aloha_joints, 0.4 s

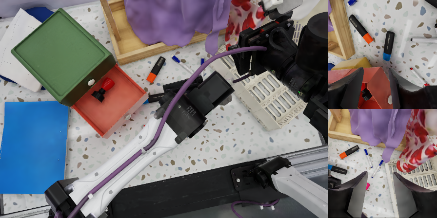R joints 15 67 79 -40 1 -2, 336 -215 322, 85 22 -47, 27 -96 4, 46. L joints -61 120 115 -62 -21 30, 292 -59 158, 48 -13 -87, -88 -9 -47, 43. Camera 147 -4 758, 18 -3 -98, -21 -98 0
[-1.063, 2.100, 2.001, -1.090, -0.368, 0.525, 0.50, 0.265, 1.171, 1.378, -0.690, 0.018, -0.039, 0.53]

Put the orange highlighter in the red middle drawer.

[-0.894, 2.245, 2.175, -1.110, -0.192, 0.282, 0.50, 0.255, 1.157, 1.368, -0.652, -0.010, -0.011, 0.52]
